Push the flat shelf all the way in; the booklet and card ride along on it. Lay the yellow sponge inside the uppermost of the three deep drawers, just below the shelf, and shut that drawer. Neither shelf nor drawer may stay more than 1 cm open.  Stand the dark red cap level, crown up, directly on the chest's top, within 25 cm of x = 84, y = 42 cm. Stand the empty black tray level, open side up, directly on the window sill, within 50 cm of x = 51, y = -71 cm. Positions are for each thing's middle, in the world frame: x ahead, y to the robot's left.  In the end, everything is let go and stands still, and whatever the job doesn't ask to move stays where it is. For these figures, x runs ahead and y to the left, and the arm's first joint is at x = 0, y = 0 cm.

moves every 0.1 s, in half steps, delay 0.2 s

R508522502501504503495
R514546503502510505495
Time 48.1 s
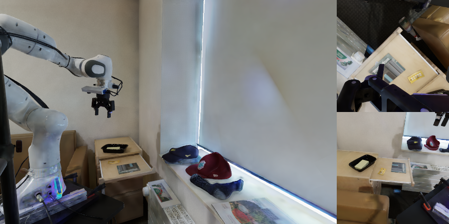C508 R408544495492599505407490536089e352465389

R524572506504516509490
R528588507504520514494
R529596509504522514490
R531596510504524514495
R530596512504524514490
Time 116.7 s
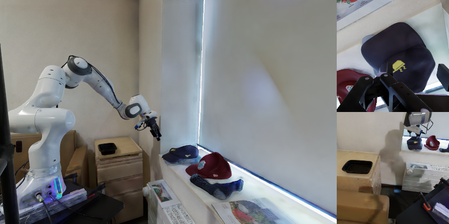C508 R495588541548587507510487599068e374480487

R607470488496504479500
R608470487496504477500
R608472487498504478500
R608474487498502478500
R607476488498502478500
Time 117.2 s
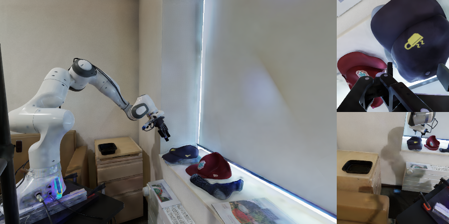C508 R511586532553585502517487598068e381483489

R606478490498502478500
R603480491498502478500
R603482491498502478500
R603484491500502479500
R605486492500502479500
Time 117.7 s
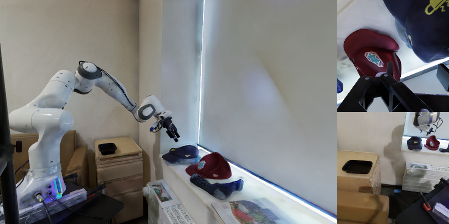C508 R527584522559581497523487596068e389487490

R605486492500502479500
R607486493500502479500
R606486495500502479500
R605486496500502479500
R605488496500502479500e564554501
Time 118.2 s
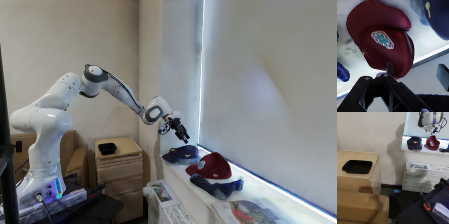C508 R543583511563577493528486595068e398492490

R605488496502502480500e564556499
R605494496502502480500
R605496496500502479500
R582500513501500482500
R572512522500498484500
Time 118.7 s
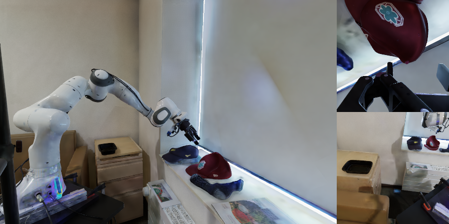C508 R558581502567573490532484593068e408498489

R564520533501496487500
R560522536501496487500
R556522535501496487500
R549522536502496488500
R542520539501496489500
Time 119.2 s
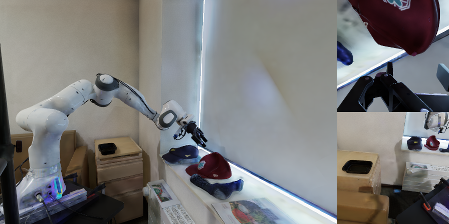C508 R567584498569571488534483593068e415504487

R537518541501494489500
R533518543501494489500
R531518543502494492500
R530518542502494492500
R527516542502494492500
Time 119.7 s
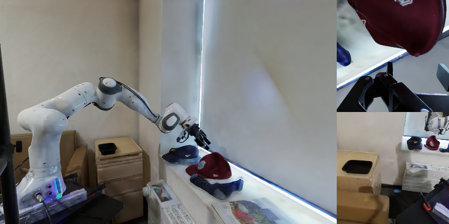C508 R571587497570571487534483592068e419508487

R522512542502494492500
R518510542502494492500
R515508543502494492500
R514506544502494492500
R512506544502494492500
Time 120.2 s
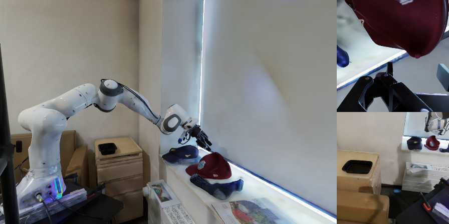C508 R573589497570570487534483593068e420511486

R513506542502494492500
R512506536501496494500
R510506524500496496500
R508502511
R504498500
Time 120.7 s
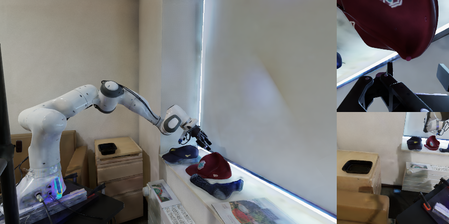C508 R574590502572569490532481593068e421512486

R502496497
R499496497
R497496498
R496498500
R494498499
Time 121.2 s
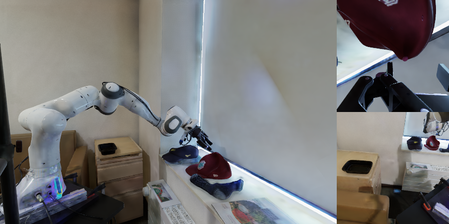C508 R575590502573568490531481593068e421514486

R494498499
R494498499
R494498499
R494498499
R494498499
R494500499
R495500497
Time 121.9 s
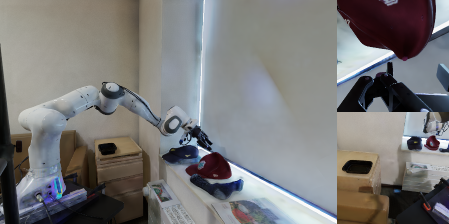C508 R575589502573568490530481593068e421514486

R495502497
R495502497
R497502498
hold
hold
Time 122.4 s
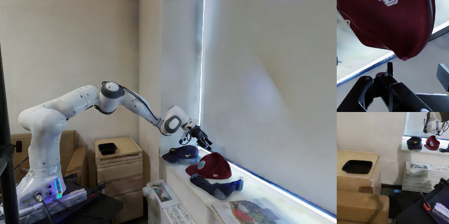C508 R575589502572568490531481593068e421513486

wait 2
R515516497500502500500
R531532494
R532532495
R546540496
R552542497500504496500
R556542499
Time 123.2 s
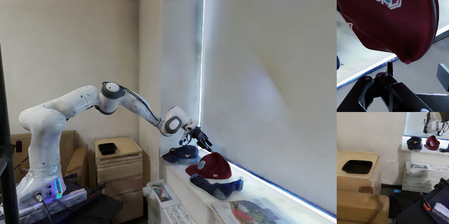C508 R576592501571569489532482593068e423515485

R552540501
R548536504
R543532505
R539528508
R536528506
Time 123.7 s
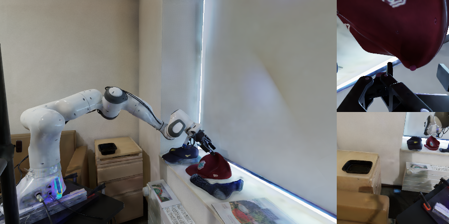C508 R581597499571569489533481593068e427521483

R531524506
R528524507
R528526507
R526524507
R524524506
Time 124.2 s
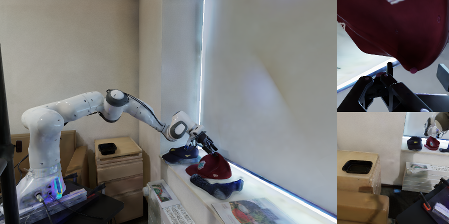C508 R583598499572569489533481593068e429525482

R520522504499500497460
R518520505499500497460
R517520507499500497460
R515518506499500497460
R514516508499500497460
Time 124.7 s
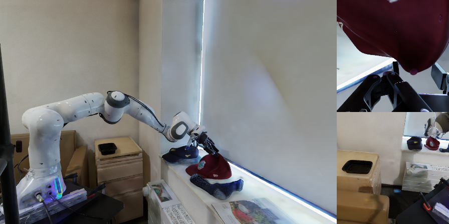C508 R585599499572569488533481592043e430527480

R513508510499500497468
R508502511501500498478
R502502508500500500484
R499502506500500500486
R498502503500500500487
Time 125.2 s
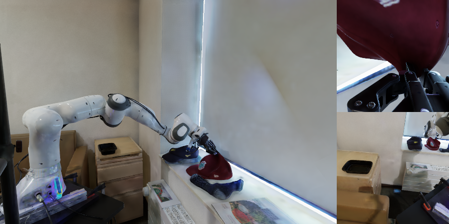C508 R587601499573568488533481592014e432530479

R496502503502500501487
R496500500
R496500500
R496500500
R496500500
R496500500
R496500500
R496500500
R496500500
R496500500
R496500500
R496500500
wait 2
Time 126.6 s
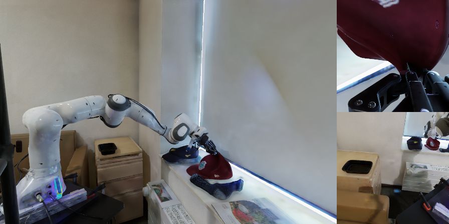C508 R587601500573568488533481592012e432530479

hold
hold
hold
hold
hold
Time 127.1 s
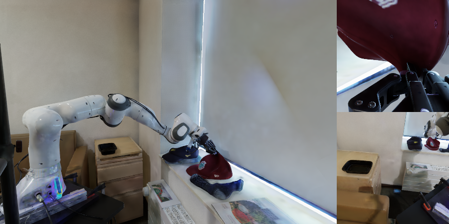C508 R586601500572568489533480592012e431529480

R498476503
R497452510
R492424514
R488398518
R473388508499498497490
R458388493
R433384472498496499490
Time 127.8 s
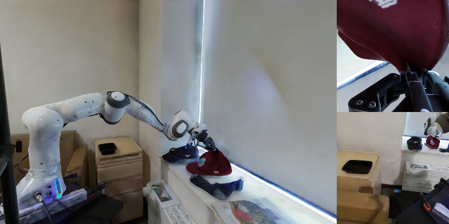C508 R585593503573568490531479593012e429523481

R415380460498494499490
R395378453498490499490
R382378453499490502490
R379394467501488503490
R383410481503488504490
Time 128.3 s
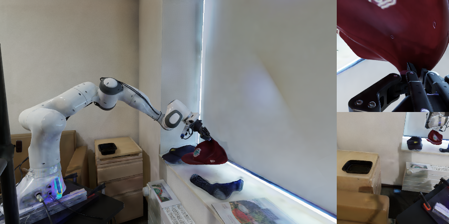C508 R573575500574567493526481595012e418503484

R394424489501488503490
R403436501499488502490
R411444508500488500490
R419446514498488499490
R427452521499488497490
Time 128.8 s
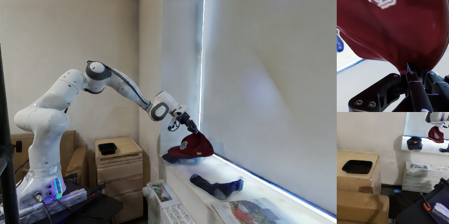C508 R552568503571570501517482597012e404484481

R434452525499490497490
R439454528499490497490
R442454530499490497490
R444454531500488496490
R448452533500490496490
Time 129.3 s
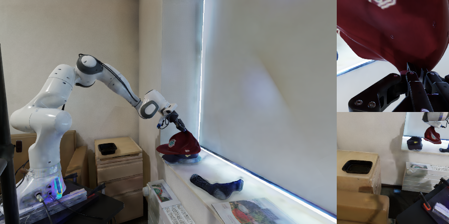C508 R534568513568573507508483598012e393477480

R448452533502490497490
R449450534502490497490
R451450535502490497490
R453450536502490497490
R454450538504490497490
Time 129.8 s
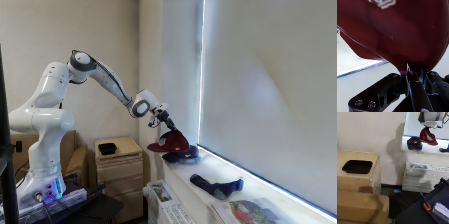C508 R518570523565575512499485599012e383473479

R455450539505490496490
R455450539505490496490
R457450540505492496490
R458450543506492497490
R459450546505492498490
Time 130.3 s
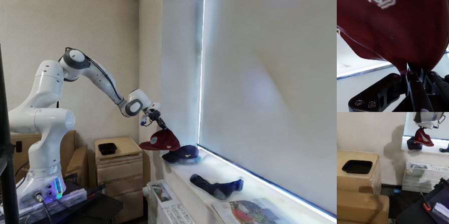C508 R503571533562577517489487599011e375470477

R459450546505492498490
R460450547507492499490
R459450548507494499490
R458450550506494501490
R460452551506494501490
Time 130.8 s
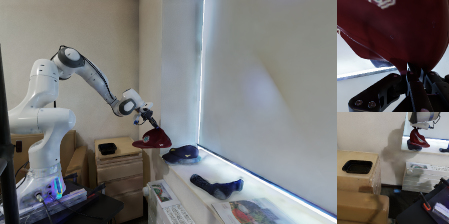C508 R488571543559578523479488597011e368469475

R461452554506494501490
R463452555508494502490
R464452558508492502490
R465452559509492500490
R465454563509492500490
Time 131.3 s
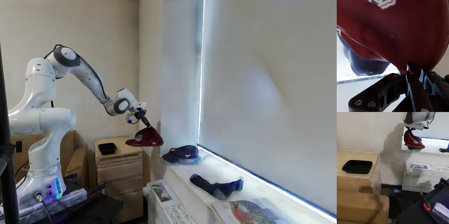C508 R473573554554580528469488594012e363468474

R464458565509490500490
R464460569509488500490
R465460575509488500490
R470456579512486500490
R474452584513484498490
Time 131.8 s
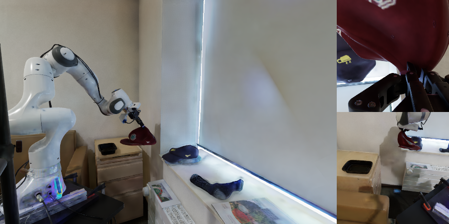C508 R458575564548581533459488591012e360467473

R479452587513482498490
R486452588511482497490
R492454589512482495490
R493456590512480495490
R495460591512480495490
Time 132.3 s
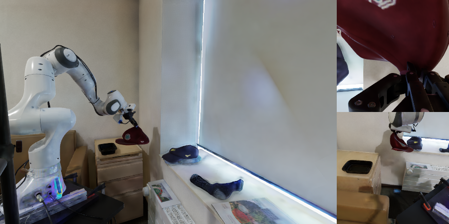C508 R443577577541582541447485583012e361468473

R497462592512480495490
R499464593514480496490
R500468594514478496490
R500474594512478495490
R505478594512478495490
